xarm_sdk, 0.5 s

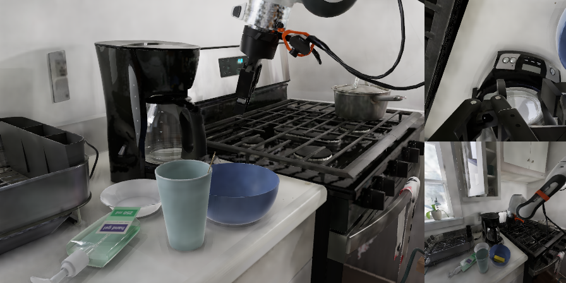R 455 326 176, 26 6 -96, -38 92 -5, 43. Camera 28 989 334, 58 -76 -29, -80 -61 -2
arm.set_servo_cartesian([454.8, 326.2, 175.9, -177.2, 15.0, -157.0])
arm.set_gripper_position(415)

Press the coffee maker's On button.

arm.set_servo_cartesian([425.8, 325.4, 176.0, -180.9, 12.7, -158.5])
arm.set_gripper_position(850)
